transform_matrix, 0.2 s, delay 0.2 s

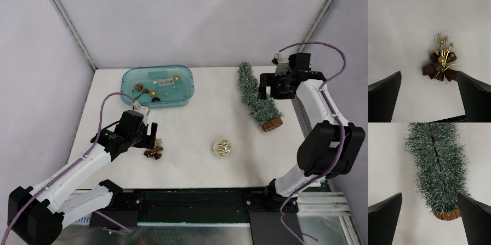R 404 -330 176, 57 12 -81, 9 -99 -8, 84. L 231 201 120, 61 -13 -78, -20 -98 1, 83. Camera -125 11 855, 51 3 -86, 1 -100 -3
right matrix: 0.814 0.088 0.575 0.404 0.024 -0.993 0.118 -0.330 0.581 -0.082 -0.810 0.176; gripper: 0.084
left matrix: 0.768 -0.200 0.608 0.231 -0.148 -0.980 -0.134 0.201 0.623 0.013 -0.782 0.120; gripper: 0.083

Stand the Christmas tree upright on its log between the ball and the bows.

right matrix: 0.826 0.194 0.530 0.405 0.147 -0.981 0.130 -0.338 0.545 -0.030 -0.838 0.171
left matrix: 0.700 -0.189 0.688 0.232 -0.138 -0.982 -0.130 0.220 0.700 -0.004 -0.714 0.142; gripper: 0.084
